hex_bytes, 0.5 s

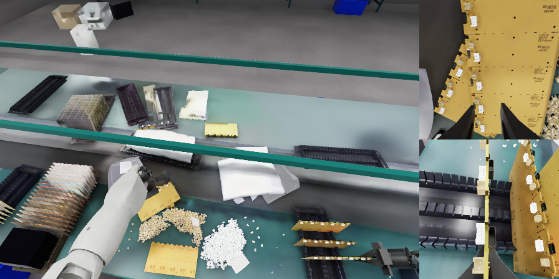R 534 860 165, -78 62 10, 2 -13 99, 2. L -276 889 446, -4 98 17, 52 16 -84, 26. Base. Camera 965, 0 76 66, 100 0 0

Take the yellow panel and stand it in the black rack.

7497C58377FA805809FFF7C66D383973C7B178EB30800800800
